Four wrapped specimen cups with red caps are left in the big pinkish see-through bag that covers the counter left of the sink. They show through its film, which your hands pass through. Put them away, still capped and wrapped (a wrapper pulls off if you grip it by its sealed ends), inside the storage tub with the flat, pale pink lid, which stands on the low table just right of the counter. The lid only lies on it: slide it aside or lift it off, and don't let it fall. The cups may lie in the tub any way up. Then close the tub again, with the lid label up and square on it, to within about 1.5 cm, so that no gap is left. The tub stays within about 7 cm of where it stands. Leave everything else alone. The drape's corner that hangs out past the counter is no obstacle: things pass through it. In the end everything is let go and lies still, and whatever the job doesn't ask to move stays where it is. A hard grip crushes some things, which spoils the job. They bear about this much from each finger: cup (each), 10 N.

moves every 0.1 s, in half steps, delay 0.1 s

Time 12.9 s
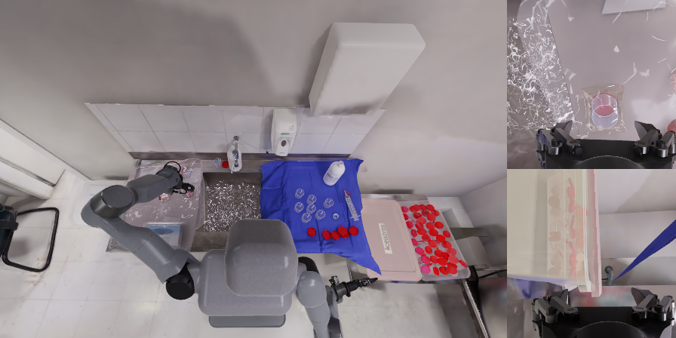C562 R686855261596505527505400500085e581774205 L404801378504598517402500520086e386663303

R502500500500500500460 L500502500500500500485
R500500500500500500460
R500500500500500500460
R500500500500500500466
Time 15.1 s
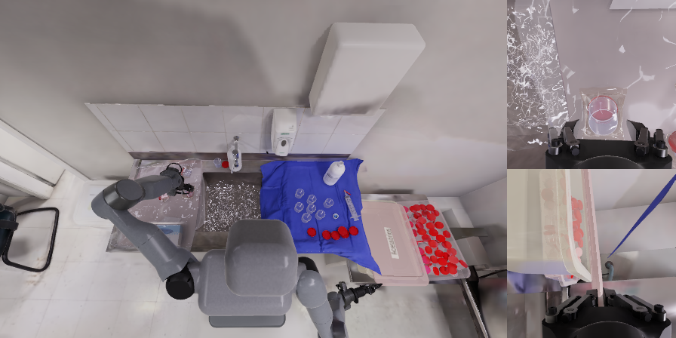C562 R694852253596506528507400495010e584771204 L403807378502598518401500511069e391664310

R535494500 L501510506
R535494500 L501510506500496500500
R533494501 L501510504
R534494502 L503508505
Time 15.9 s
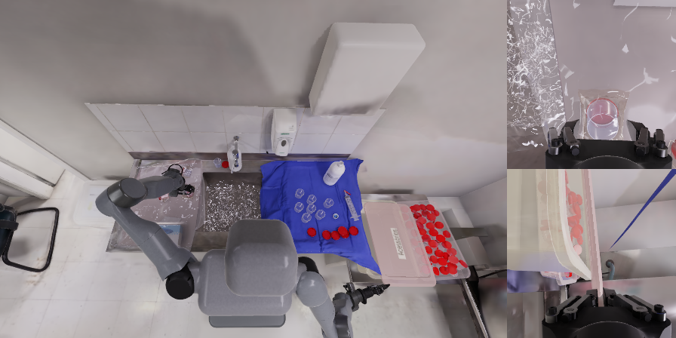C562 R706853252596506528507400495010e589773210 L403812379501598518400500508068e392667313

R522492501 L503504505
R520494500 L501504504
R522494501 L501504504
R522494503 L503504505
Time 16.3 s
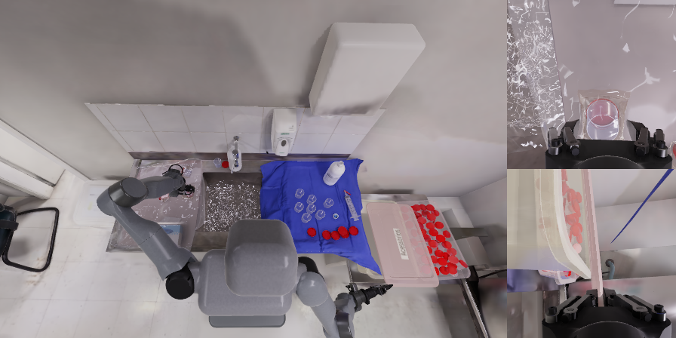C562 R710853252596506528507400495010e591773212 L403813379501598518400500508068e392668313

R520494502 L503504505
R518494502 L503504505
R518494504 L501504504
R516494503 L501502504
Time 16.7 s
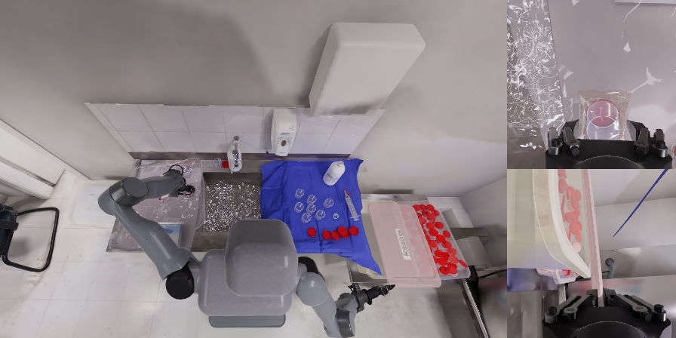C562 R713853252596506527507400495010e593774215 L403815380501598518400500508068e392669314

R513494505 L501502504
R514494503 L503502505
R511494505 L503502503
R507498504 L503500503
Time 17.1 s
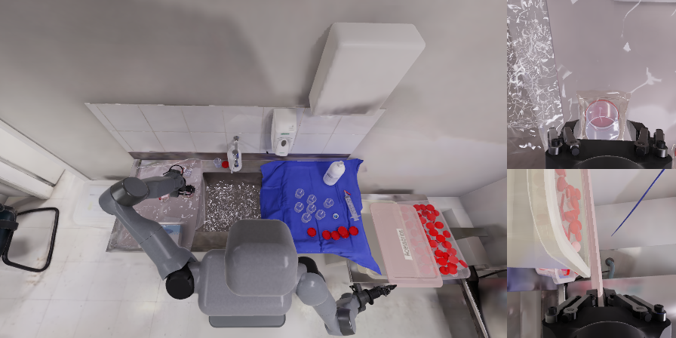C562 R715853252596506527507400495010e594775216 L403815380501598518400500508068e392669315

R503502505498500498491 L503498503
R503504505497500497491 L503498503
R502504502 L502498502
R502504502497500497491
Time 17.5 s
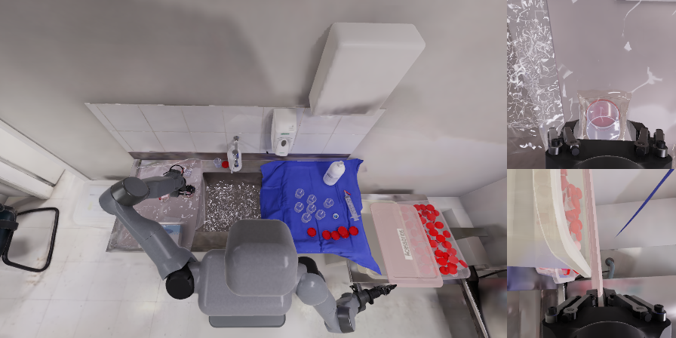C562 R716854252596505527507400497010e594776218 L403815380501598518400500508068e392669315

R502504502
R502506502496500499492
R502506502495498497492
R502502502
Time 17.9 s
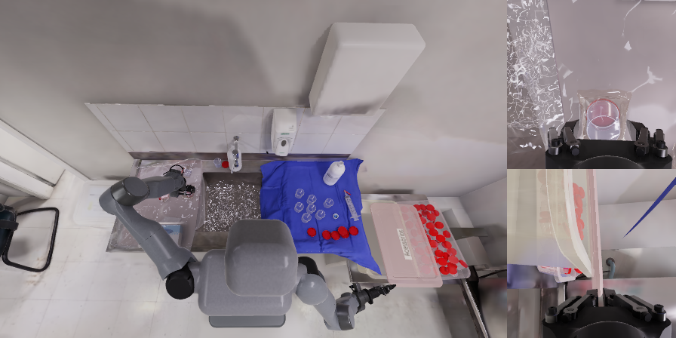C562 R716856252596505527506400499009e594777220 L403815380501598518400500508068e392669315

R502500502
R503498503
R503496503
R502496502
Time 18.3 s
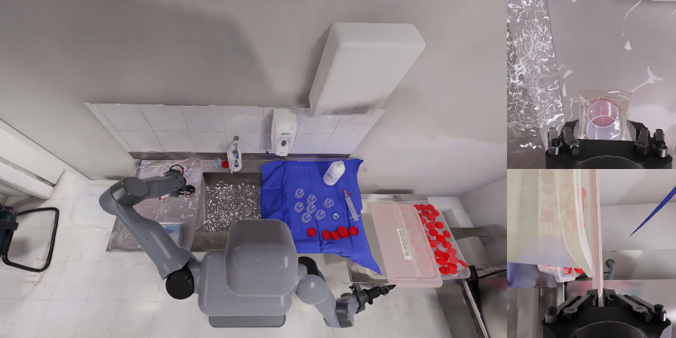C562 R716856252596505528505400501009e594778222 L403815380501598518400500508068e392669315

R502496502
R502496502
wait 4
R500498500500500500515 L500500500500500500495
R500498500500500500515 L500500500500500500495
R500502498500502502512 L500500500500500500495
R499506496 L500500500500500500495
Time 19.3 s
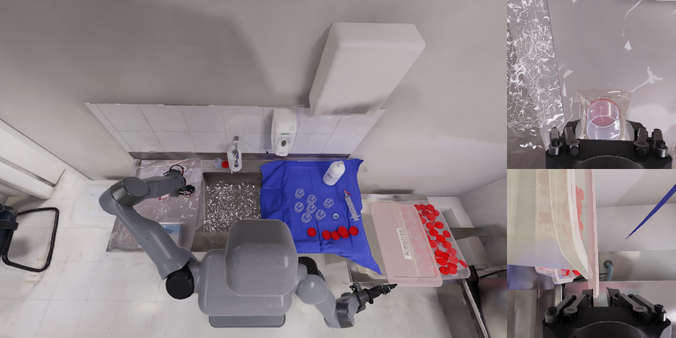C562 R716855253596504528504400500021e594777222 L403815380501598518400500508064e392669315

R497506497 L500500500500500500495
R497506497 L500500500500500500495
R498504498 L500500500500500500495
L500500500500500500495
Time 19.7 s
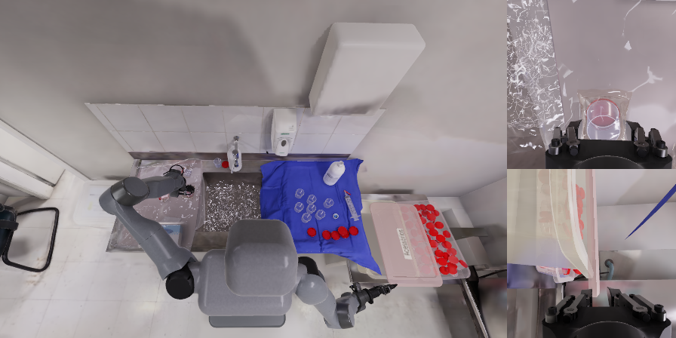C562 R716856252596505527505400501023e594777221 L403815380501598518400500508058e392669315

L500500500500500500495
L500500500500500500495
L500500500500500500495
L500500500500500500495
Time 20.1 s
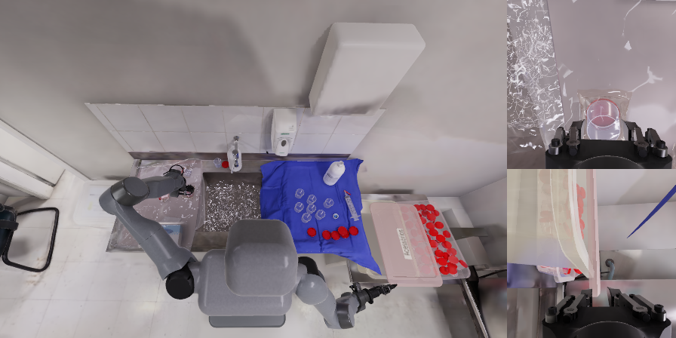C562 R716856252596505527505400501023e594777221 L403815380501598518400500508052e392669315

L500500500500500500495
L500500500500500500495
L500500500500500500495
hold
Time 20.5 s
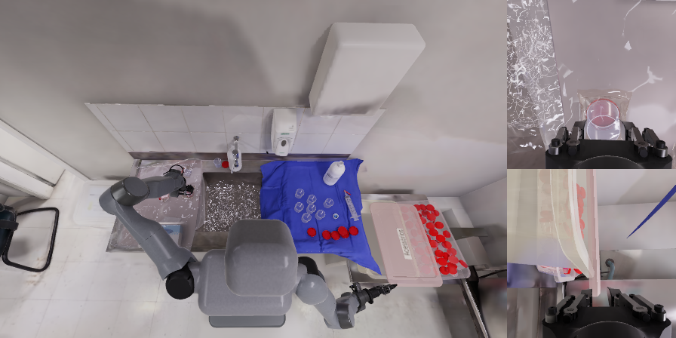C562 R716856252596505527505400501023e594777221 L403815380501598518400500508046e392669315

hold
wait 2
R488498497
R477496495
R469496491
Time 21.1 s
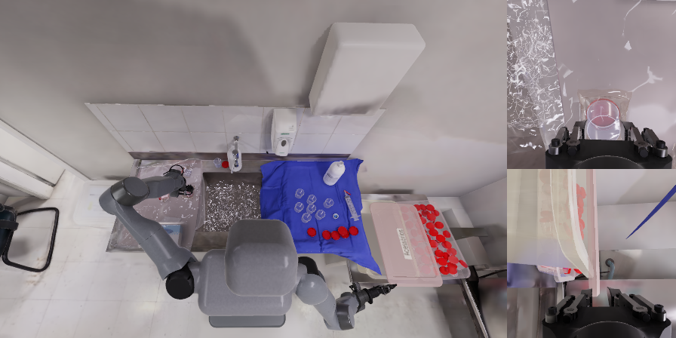C562 R715855252596505527505400501023e594776220 L403815380501598518400500508045e392669315

R469496491
R471494492
R475494492
R476492497505500513500
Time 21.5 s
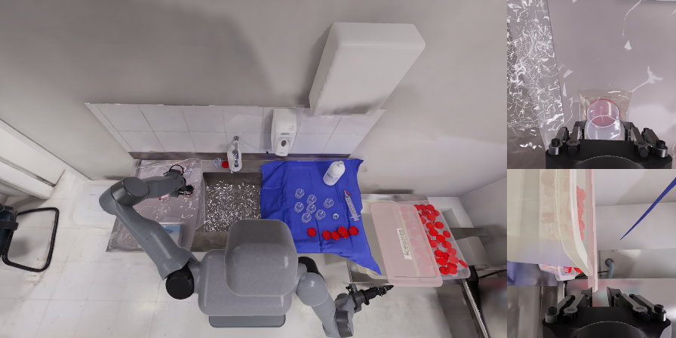C562 R709855251596505527505400501023e591774213 L403815380501598518400500508045e392669315

R475488501511500525500
R479480503509498523500
R481478502508498526500
R483478504511500533500
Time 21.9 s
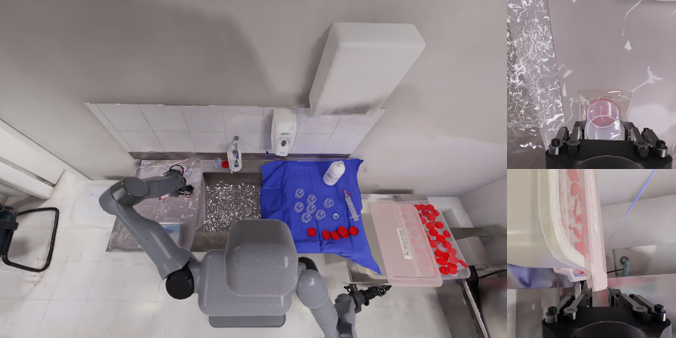C562 R705853251594519527522403495023e590764201 L403815380501598518400500508045e392669315

R482470506513502534500
R483470511513502534500
R482472515511504535500
R484474515511504535500
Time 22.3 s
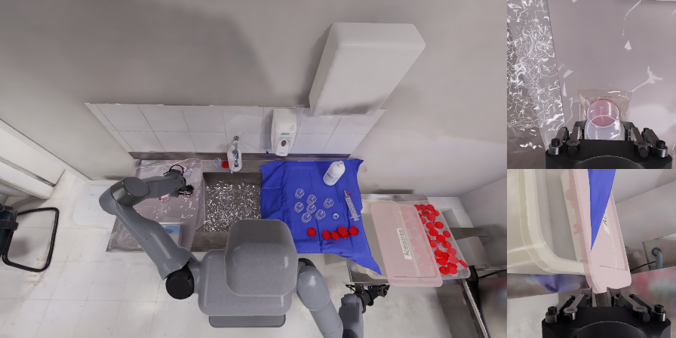C562 R700850252587541527546413485023e591750191 L403815380501598518400500508045e392669315

R486474526511504533500
R489478522509506533500
R490482528511508535500
R492486529509510535500
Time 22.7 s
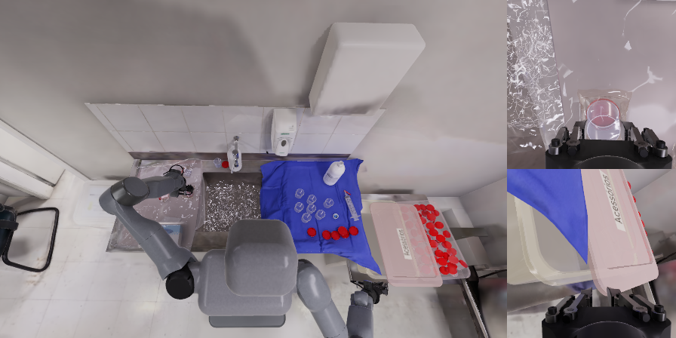C562 R697848255574562526567430476023e593739187 L403815380501598518400500508045e392669315

R495488534507510532500
R496492536509510533500
R497494534507510532500
R499496531505512532500
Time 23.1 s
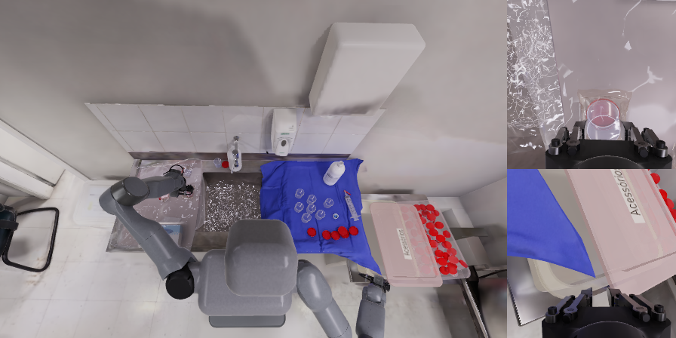C562 R694847260557578525581452465023e598734188 L403815380501598518400500508045e392669315

R501498531505512534500
R503498533505514534500e559474540
R507500534503514531500e567470550
R506506530499512533500
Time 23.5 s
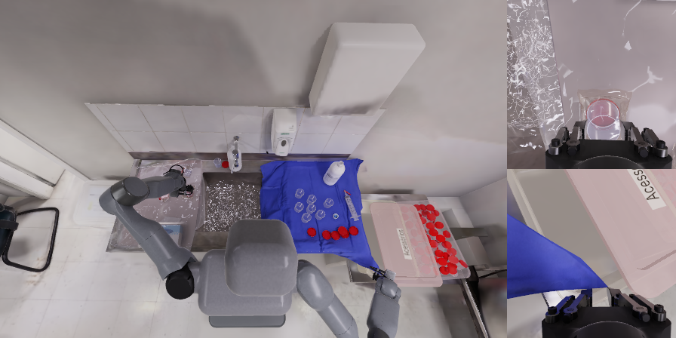C562 R692848266537590523586476455023e606732194 L403815380501598518400500508045e392669315

R509514523497510522500
R516518522500506508500
R508526520500504508500e541478544
R505526513500504508500e547466547
